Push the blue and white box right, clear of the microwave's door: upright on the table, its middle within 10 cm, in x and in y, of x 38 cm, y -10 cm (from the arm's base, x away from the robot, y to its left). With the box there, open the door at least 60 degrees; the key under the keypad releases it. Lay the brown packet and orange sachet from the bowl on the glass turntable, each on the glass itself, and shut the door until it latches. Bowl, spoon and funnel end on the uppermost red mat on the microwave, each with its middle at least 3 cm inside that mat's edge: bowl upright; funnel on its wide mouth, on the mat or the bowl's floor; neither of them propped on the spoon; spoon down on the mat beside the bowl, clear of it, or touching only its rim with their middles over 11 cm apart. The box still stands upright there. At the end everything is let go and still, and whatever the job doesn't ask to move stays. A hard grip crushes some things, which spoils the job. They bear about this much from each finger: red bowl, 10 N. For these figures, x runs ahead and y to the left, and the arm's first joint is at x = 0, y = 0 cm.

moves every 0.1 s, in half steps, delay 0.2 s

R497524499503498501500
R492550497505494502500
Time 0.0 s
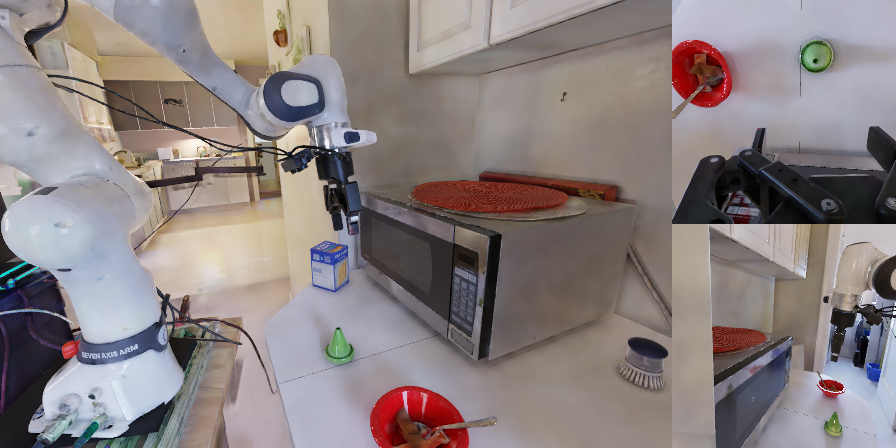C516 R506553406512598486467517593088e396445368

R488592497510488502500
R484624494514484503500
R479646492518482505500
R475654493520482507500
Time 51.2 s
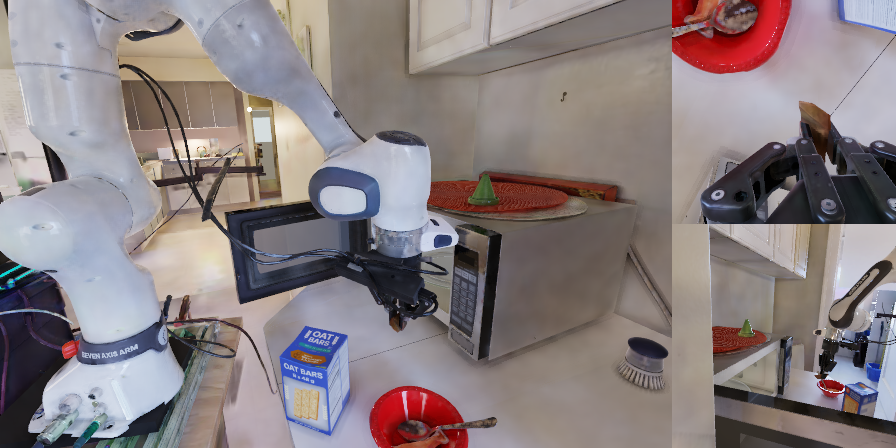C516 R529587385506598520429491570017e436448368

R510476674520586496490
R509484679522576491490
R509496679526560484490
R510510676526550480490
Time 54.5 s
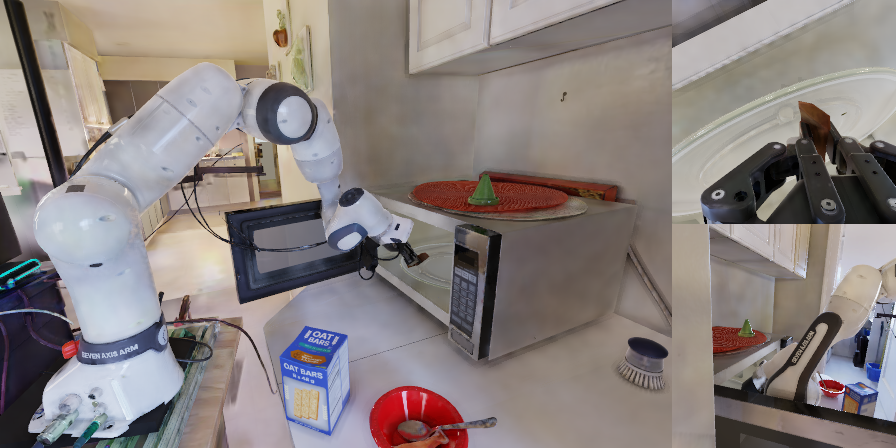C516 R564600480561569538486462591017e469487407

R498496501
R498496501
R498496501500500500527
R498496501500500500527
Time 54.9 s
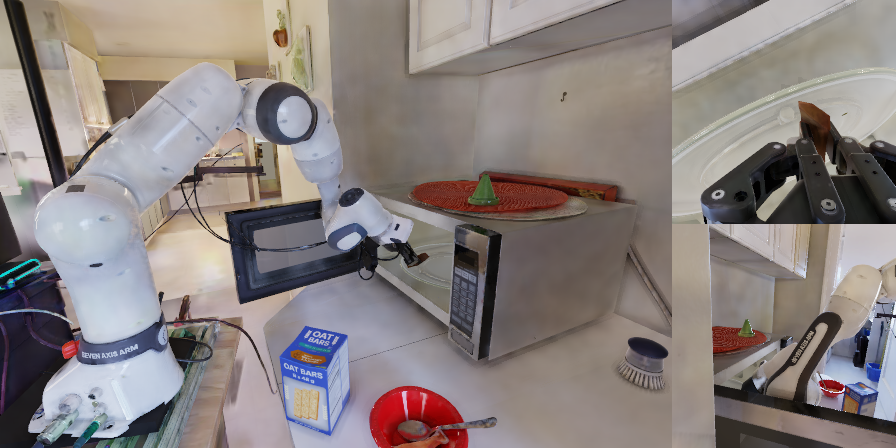C516 R564600480561569538486462591017e468487407

R497496499500500500527
R499496498500500500518
R499498498500500500509
hold
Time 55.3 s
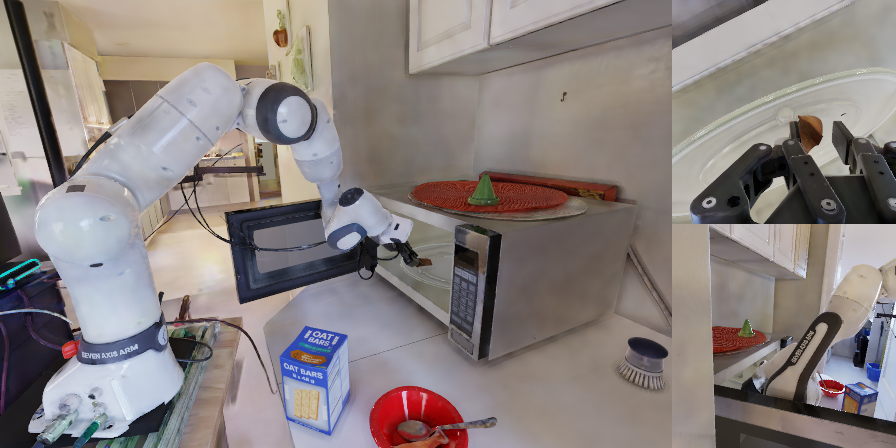C516 R564599480561569538486462591043e468487407

hold
hold
hold
hold
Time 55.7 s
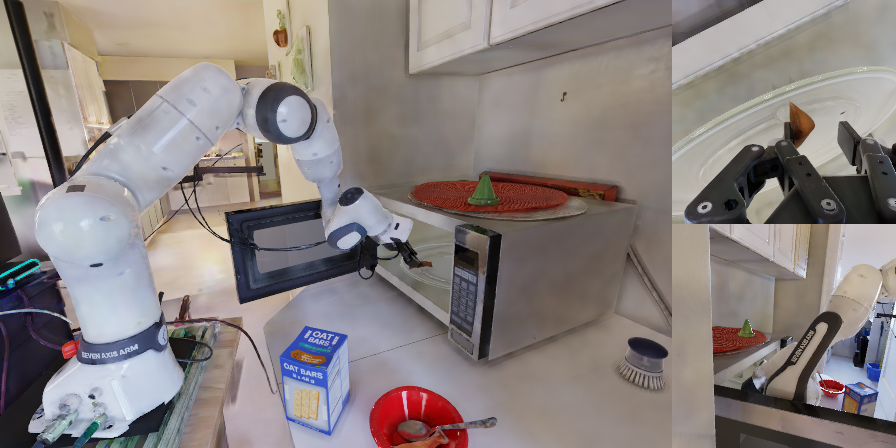C516 R564599480561569538486462591044e468486406

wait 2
R478484485
R460468474
R424454450498500505500
R394442430495500509500
R368440406491502515500
R351438392489502520500
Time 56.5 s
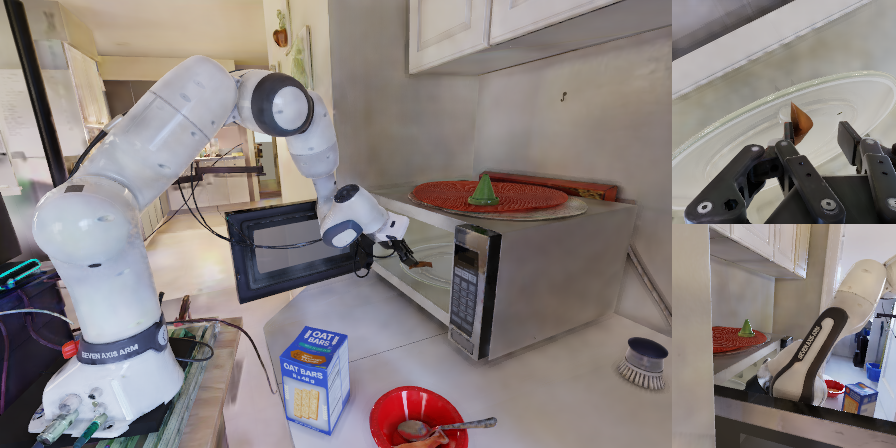C516 R557596477559571538486463592044e465480403

R357442370489504524500
R370444354488508529500
R404448332492512532500e377384411
R433448320492516532500
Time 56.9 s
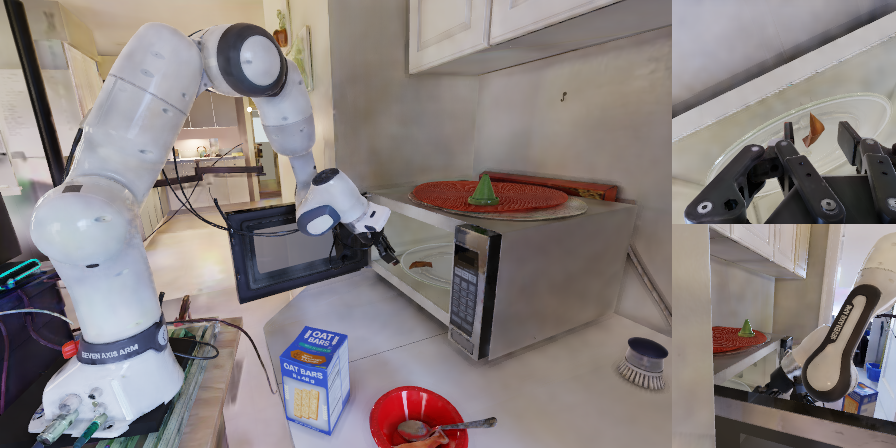C516 R539589461552579532491468594044e453464396

R456452312494518531500
R468456314496520530500
R475460326496518526500
R480466328495520524500
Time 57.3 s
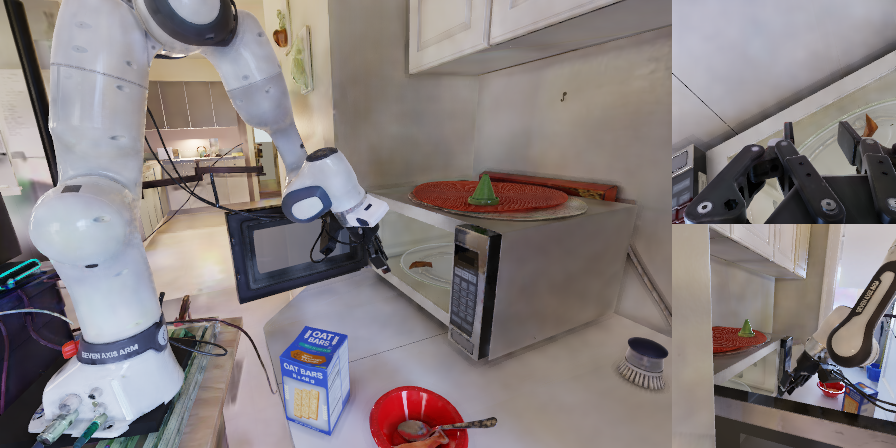C516 R532584433541588524504472596044e439452384

R489476328492520521492
R496482328490520517492
R506490327488520514495
R513494329487522510500
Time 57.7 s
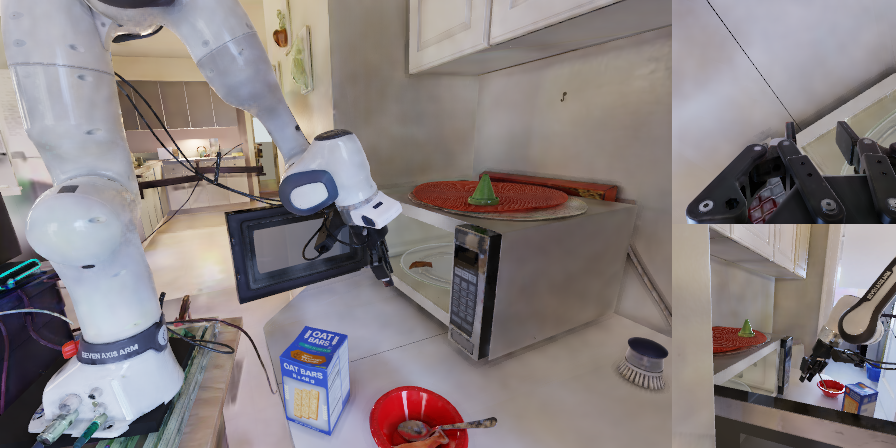C516 R530581406531593518516477596036e429447373

R522502329483522507500
R527506330482520503500
R531510330482520503500
R535512328481520502500
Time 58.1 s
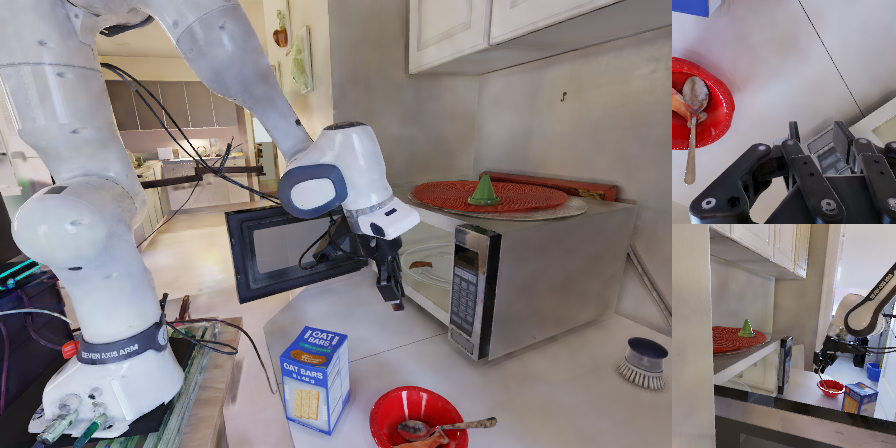C516 R531582380528596508527484595036e427446367

R541516328479520502500
R549520325479520502500
R571532356482518503500
R591544389482516503500
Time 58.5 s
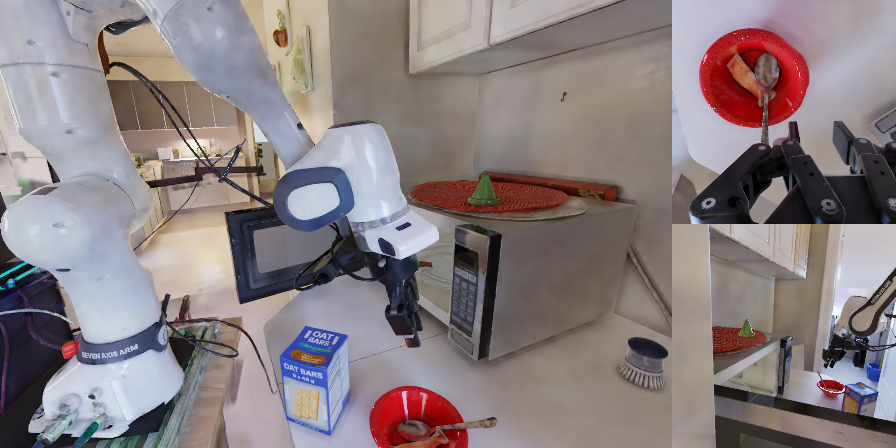C516 R533583351526596497537493593036e431447363

R601550446486510502500
R603554486488506503500
R581542502492504501500
R561528504493502499500
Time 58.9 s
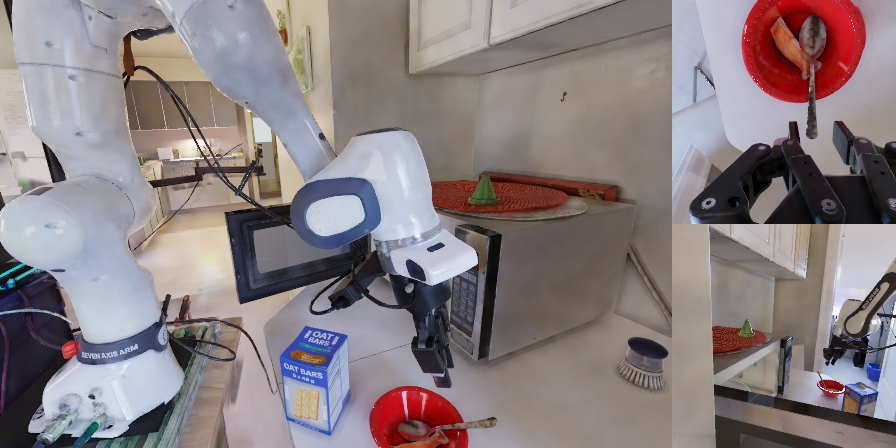C516 R541587342525597491542498591036e439449363

R544516501
R533506497
R529502496
R526502495
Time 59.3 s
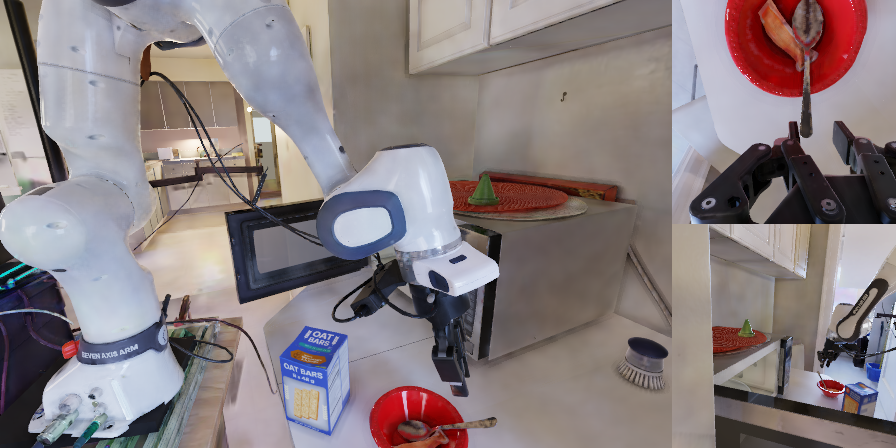C516 R545591343524597490542499591036e446452365

R523504497
R516506497
R510506498
R506504498
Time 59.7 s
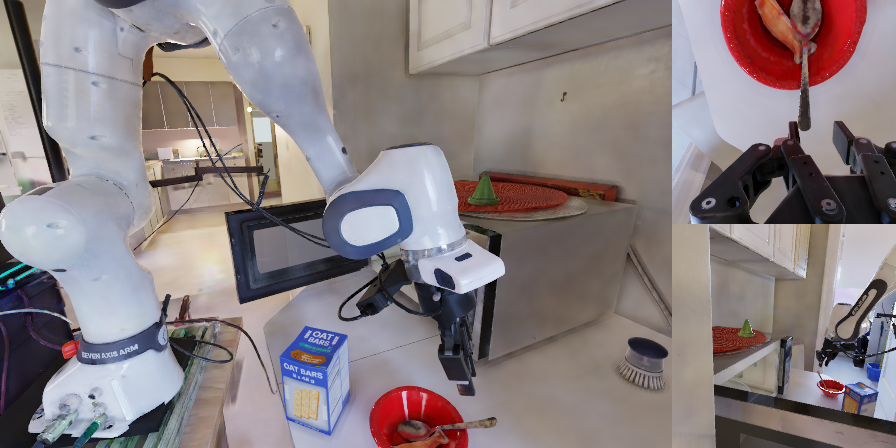C516 R548590343524596488543500590036e447453365

hold
hold
R497496499
R497496499
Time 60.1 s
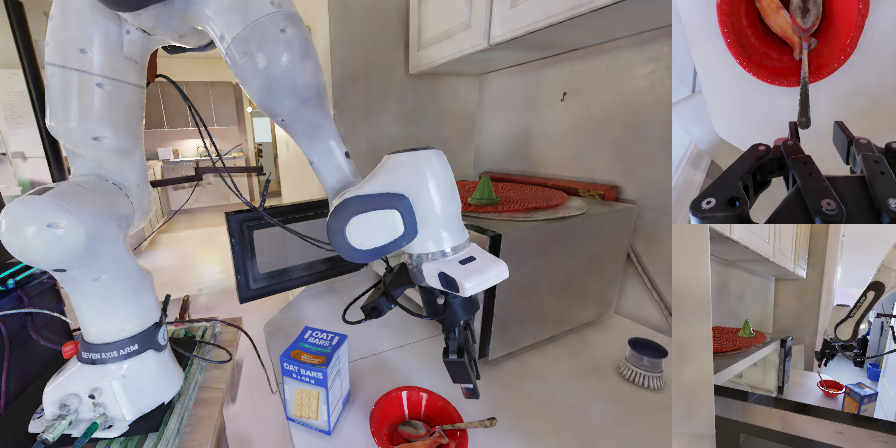C516 R549591343525596488543500590036e448454365

R498496501
R496496502
R496496502
R496496502
R496496502
R503518497501502502500
R508538494501504502500
R515562489501506502500
R522582486502510499500
R524584485502508499500
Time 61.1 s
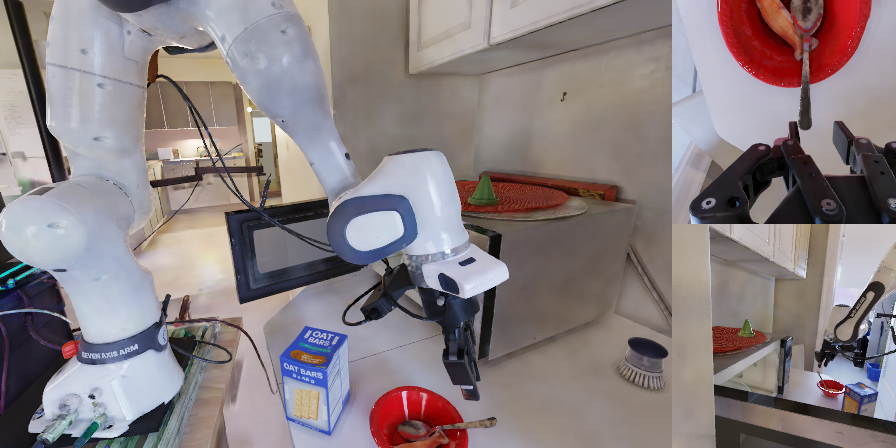C516 R548593342525596487543501590036e451455365

R524580490502508499500
R521570493503506501500
R520560496
R519542498
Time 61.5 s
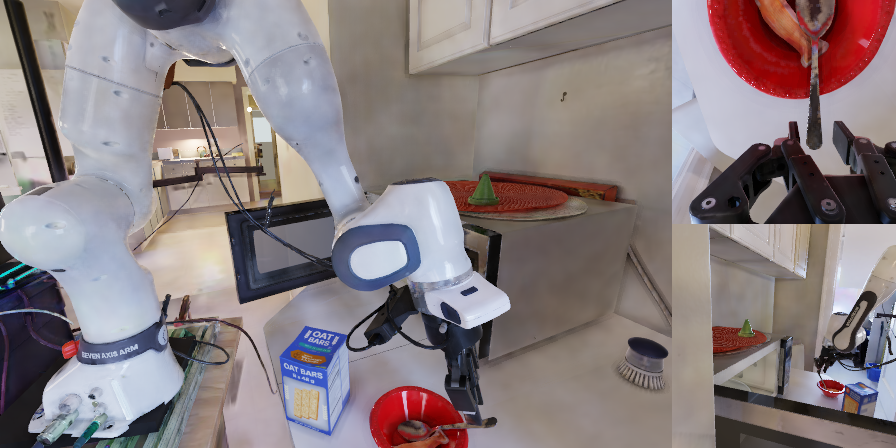C516 R550603341524596486545502589036e457460366

R514528498
R513518499
R509512501
R507512501
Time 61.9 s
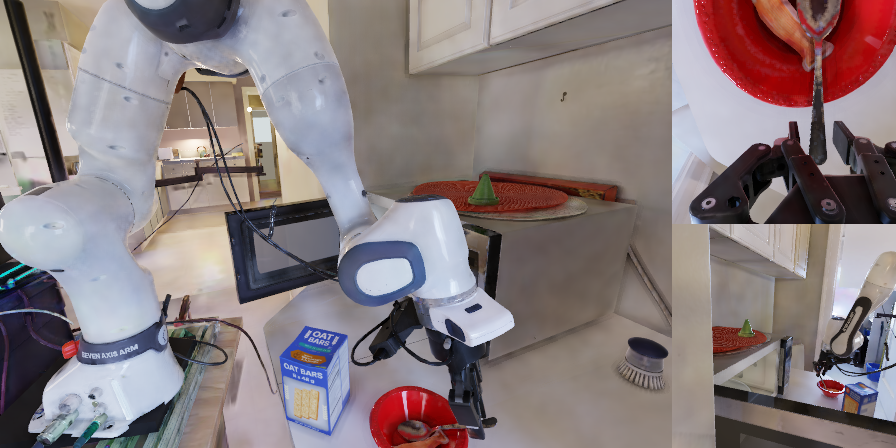C516 R551607340524596486545502589036e461463366

R507512501
R506512499504502498464
R504510498502500499464
R503506497500498500467
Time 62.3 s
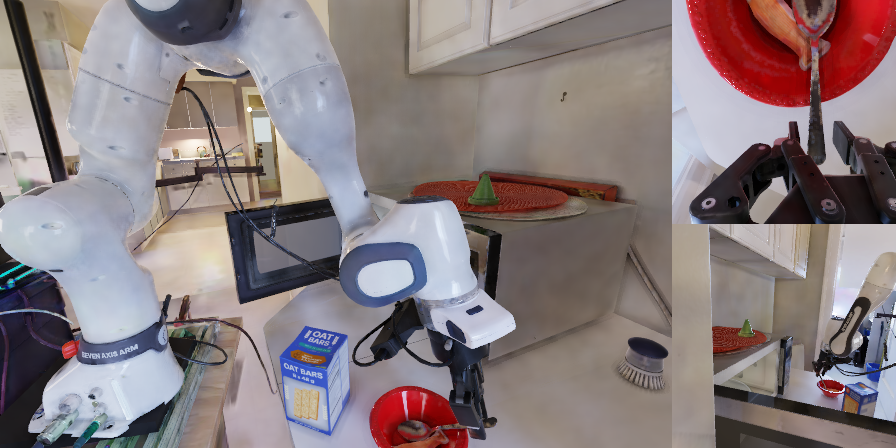C516 R552608341524596487547500588032e462463366

R501502497500498500477
R500498500500498500485
R498498501500498500485
R498498501500498500485
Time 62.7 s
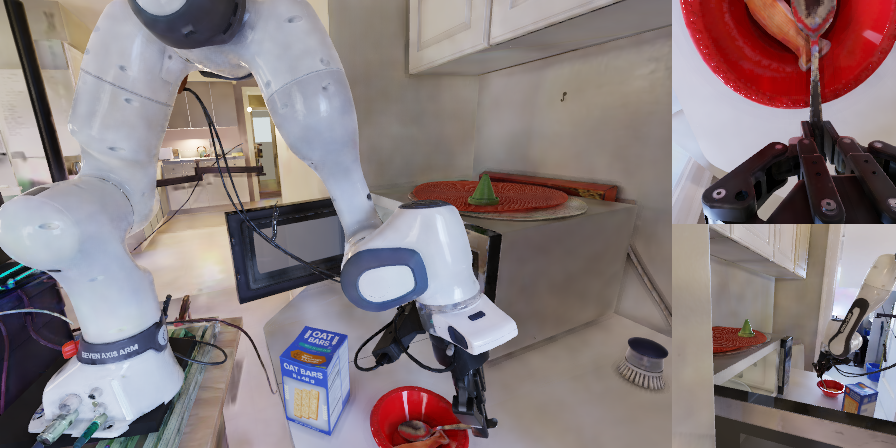C516 R552609340524596487547500588015e463464365

hold
hold
hold
hold
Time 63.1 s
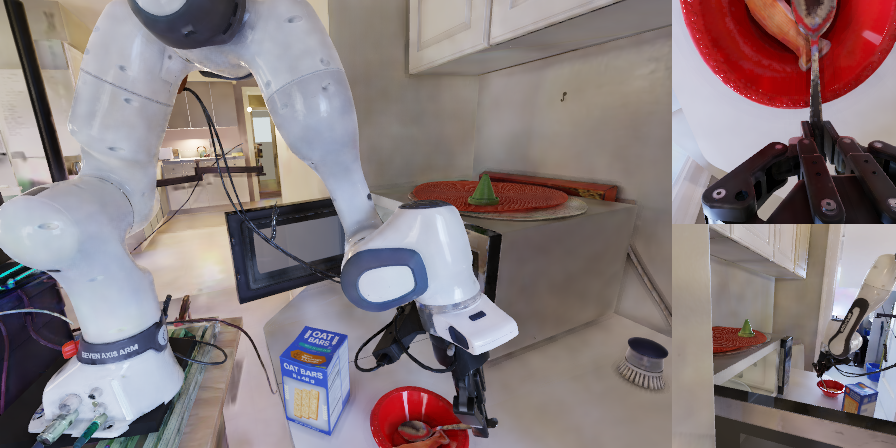C516 R552609340524596488546500589015e462464365

R498478501
R497456499
R490416498
R481382495
R467356495
R455344497
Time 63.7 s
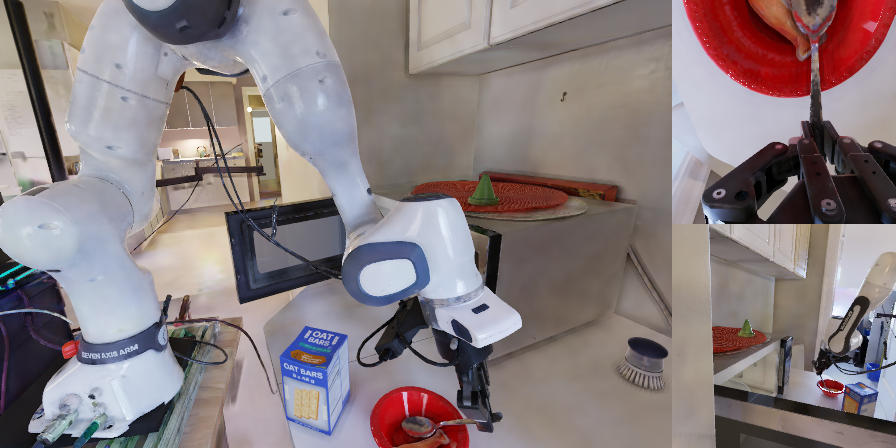C516 R554602339526596488546499589015e458461365

R451362502
R449386502
R454430505
R461466506
